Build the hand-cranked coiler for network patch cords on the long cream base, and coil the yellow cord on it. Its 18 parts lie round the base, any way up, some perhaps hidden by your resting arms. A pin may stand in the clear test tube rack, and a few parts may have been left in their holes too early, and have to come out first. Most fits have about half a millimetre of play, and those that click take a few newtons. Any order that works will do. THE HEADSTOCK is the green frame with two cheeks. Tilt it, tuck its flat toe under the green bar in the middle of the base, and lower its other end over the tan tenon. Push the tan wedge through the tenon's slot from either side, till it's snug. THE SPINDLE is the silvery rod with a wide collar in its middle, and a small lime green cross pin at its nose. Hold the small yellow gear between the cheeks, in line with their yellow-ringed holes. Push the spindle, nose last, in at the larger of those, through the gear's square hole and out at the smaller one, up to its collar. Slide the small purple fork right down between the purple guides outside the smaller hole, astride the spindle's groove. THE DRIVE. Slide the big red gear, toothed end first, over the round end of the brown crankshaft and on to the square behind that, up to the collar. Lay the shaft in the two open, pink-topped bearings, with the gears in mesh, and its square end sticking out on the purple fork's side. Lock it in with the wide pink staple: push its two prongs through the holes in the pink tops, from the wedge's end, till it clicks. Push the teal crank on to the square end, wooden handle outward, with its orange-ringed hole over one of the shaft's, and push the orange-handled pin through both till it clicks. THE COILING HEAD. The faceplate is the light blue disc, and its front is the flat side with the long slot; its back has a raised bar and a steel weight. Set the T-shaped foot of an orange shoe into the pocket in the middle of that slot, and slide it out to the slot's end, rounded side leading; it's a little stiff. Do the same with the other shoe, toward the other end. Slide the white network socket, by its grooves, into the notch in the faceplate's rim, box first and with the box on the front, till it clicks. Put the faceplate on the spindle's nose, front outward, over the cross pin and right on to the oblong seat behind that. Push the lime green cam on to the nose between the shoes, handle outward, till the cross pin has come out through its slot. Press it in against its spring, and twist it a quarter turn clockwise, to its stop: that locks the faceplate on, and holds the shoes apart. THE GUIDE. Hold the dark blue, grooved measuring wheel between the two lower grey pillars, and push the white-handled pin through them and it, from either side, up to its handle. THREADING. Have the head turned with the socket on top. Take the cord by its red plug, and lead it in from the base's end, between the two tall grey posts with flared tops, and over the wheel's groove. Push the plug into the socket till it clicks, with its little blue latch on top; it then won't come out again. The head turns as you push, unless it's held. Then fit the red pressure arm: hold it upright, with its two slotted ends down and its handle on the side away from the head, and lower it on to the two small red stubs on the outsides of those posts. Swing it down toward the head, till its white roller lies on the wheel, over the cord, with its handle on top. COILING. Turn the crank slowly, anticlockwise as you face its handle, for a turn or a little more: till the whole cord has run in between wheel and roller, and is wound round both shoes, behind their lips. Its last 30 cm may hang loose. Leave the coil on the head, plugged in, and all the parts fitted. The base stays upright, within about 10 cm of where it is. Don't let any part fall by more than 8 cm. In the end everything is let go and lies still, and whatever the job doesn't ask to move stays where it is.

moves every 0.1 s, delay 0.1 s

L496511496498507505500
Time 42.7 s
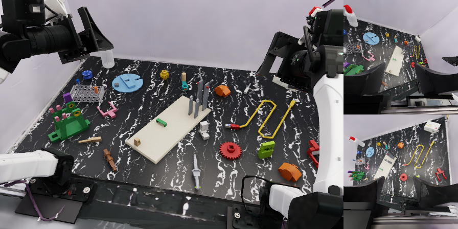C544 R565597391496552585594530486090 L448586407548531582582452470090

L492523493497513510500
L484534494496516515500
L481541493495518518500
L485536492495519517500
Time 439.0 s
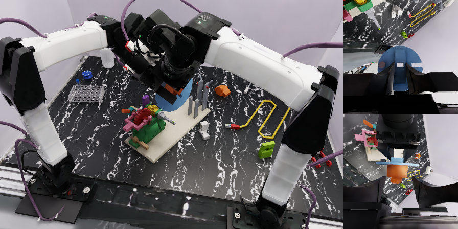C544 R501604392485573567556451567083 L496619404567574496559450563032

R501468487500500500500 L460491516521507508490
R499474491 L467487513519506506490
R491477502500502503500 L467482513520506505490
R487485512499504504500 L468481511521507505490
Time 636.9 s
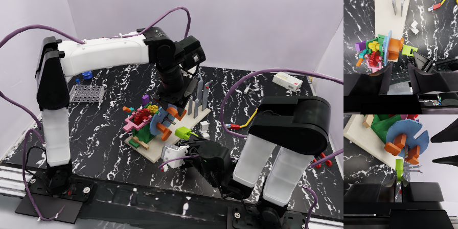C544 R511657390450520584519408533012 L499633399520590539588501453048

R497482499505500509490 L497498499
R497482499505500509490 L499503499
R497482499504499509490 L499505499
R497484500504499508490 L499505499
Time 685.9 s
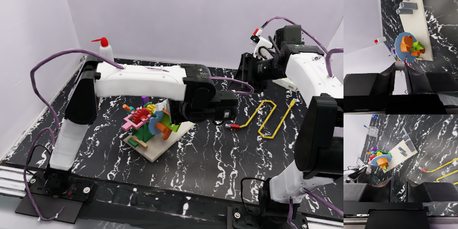C544 R542622411442558557581546537033 L497630397489560579513580441025

R449507490503473512500 L481501498507515526490
R450506489503473512500 L481501498507515526490
R450505490503473512500 L481501498507515526490
R451505488503473512500 L482501498507516526490
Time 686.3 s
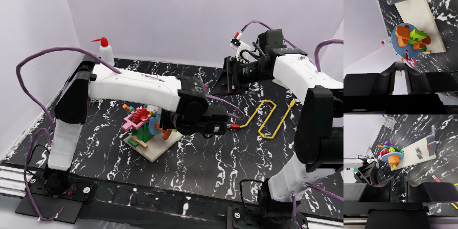C544 R526624408422549538562554557033 L490632396486556582483580442025

R451505487503473513500 L484506499507515524490
R453505487503473513500 L486510499507514521490
R466503489503480510500 L492507500506510515490
R470501490502482509500 L497510501506507510490
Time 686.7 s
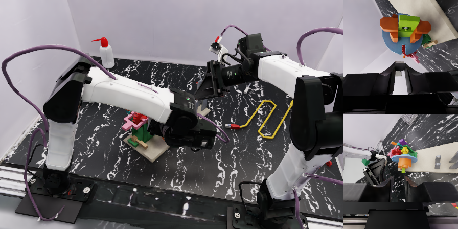C544 R514627406411541521543559568033 L484636395485553584463576446025

R473498491503484508500 L501510501505505506490
R472499491503484508500 L500513501505503505490
R476498493503486507500 L501511501505503504490
R480495495503488506500 L501506500505503504490
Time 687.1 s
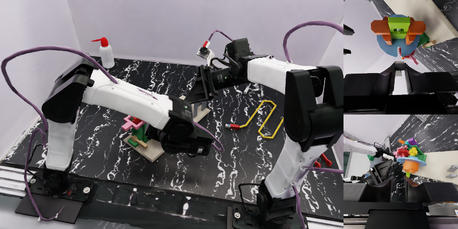C544 R506629403407535507529562573033 L483640395486552584459575447025

R484494497503490505500 L501503500505503505490
R485494498503491504500 L500500501505502506490
R486496497502492504500 L500499501505502506490
R487497496502492503500 L499499501505502507490
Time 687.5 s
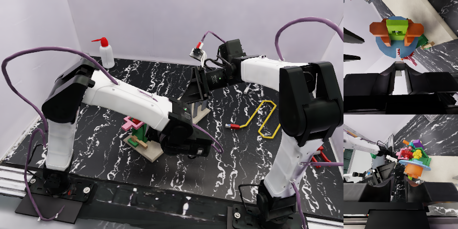C544 R502630403405533501522562575033 L484641395486552584460575447025

R487497496502493503500 L499499501505502507490
R487496497502493503500 L498499501505502507490
R491496497501494503500 L498499501504502507490
R493495498501495503500 L498501500503502506490
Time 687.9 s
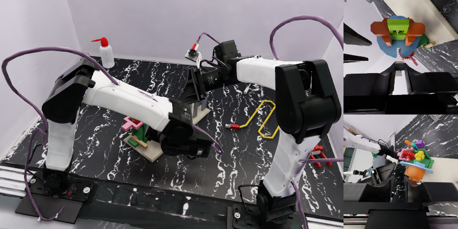C544 R500630403405532497519562576033 L484640395487550585458575449025

R495495498502496503500 L498502500502501505490
R496494497502497502500 L498502500502501505490
R496494497502497502500 L498503500502501505490
R496495496501497502500 L498502500501500504490
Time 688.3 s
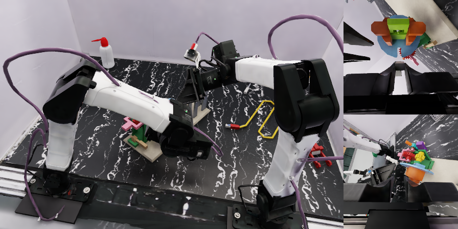C544 R499630403405531497518562576033 L484640395486549586456575451025

R497495497501497502500
R498495498
R499497499
hold
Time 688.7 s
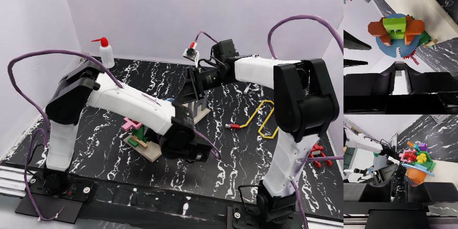C544 R498629403405529495515561578033 L483640395485548587453574451025

R500502499
R501502499
R501502499
R501502499
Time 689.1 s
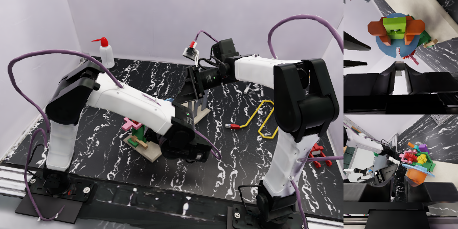C544 R498629402404529495514561578033 L483640395485548587453574451025

R501502499
hold
hold
hold
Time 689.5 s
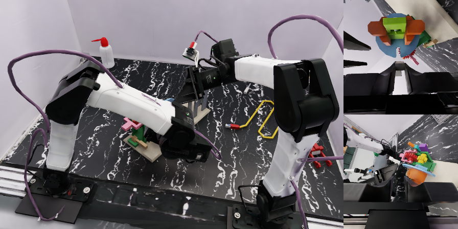C544 R498629402405529495514562577033 L483640395485548587454574451025

L501500501
L501500501
L501502503
L502505504500499501490
L503507505500498502490
L503507505
L502505504
L500502504
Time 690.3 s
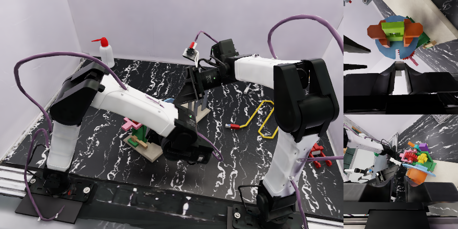C544 R498629402405529495515562577033 L484642395484547587452573451025

L500500504
L500500504
L499501504
L499501503
